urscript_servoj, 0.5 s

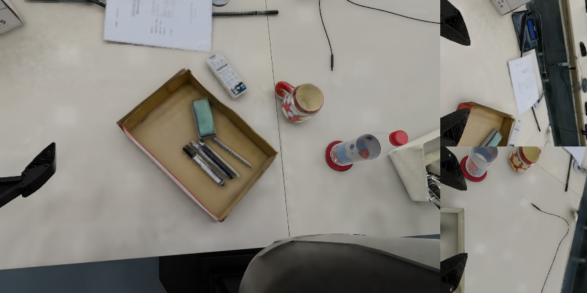R joints 26 -24 -45 -146 32 71 97, 274 -444 227, 54 21 -82, 37 -93 0, 92. L joints 32 8 61 -139 2 45 -76, 271 454 226, 77 -29 -56, -36 -93 -1, 92. Camera 152 202 706, 19 -15 -97, -3 -99 15
servoj([0.4513, -0.4139, -0.7898, -2.5413, 0.5666, 1.2334, 1.6852]) # right
rq_move(0) # right
servoj([0.5527, 0.1393, 1.0709, -2.4305, 0.0277, 0.7800, -1.3300]) # left
rq_move(0) # left

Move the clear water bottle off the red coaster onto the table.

servoj([0.5246, -0.4476, -0.7581, -2.4363, 0.3950, 0.9511, 1.6304]) # right
